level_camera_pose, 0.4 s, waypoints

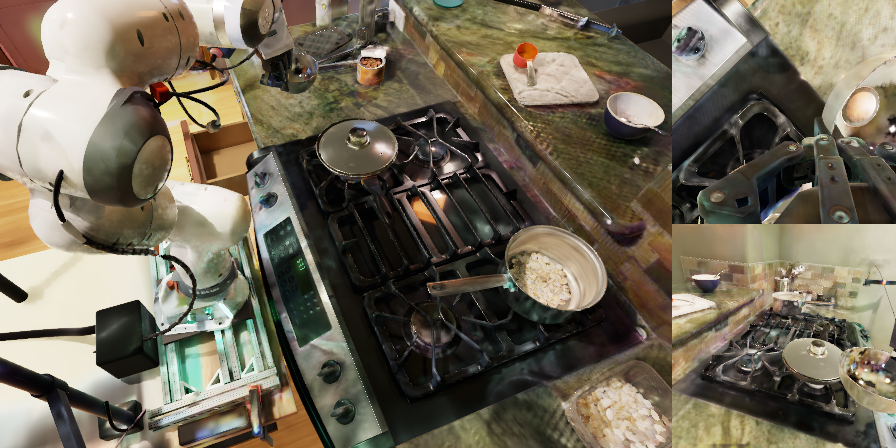R -122 629 832, 10 97 21, 34 -23 91, 4. Camera 840, 0 82 57, 100 0 0
R469657458510597521534477591004

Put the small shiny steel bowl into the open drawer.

R429680464499598520493480598000
